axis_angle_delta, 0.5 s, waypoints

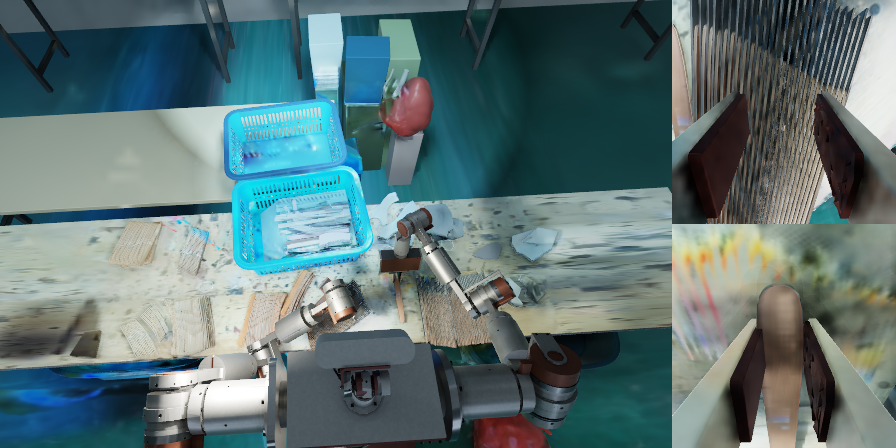R 465 -203 23, -21 0 -98, 0 -100 0, 17. L 345 6 94, 12 -12 -98, -71 -70 0, 31. Camera -82 42 1402, 51 -1 -86, -6 -100 -2

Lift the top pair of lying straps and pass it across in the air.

right position: -0.1 0.0 -0.7; rotation: -0.75 -0.51 0.43 0.1; gripper: 3.6
left position: 0.0 0.0 0.0; gripper: 3.0
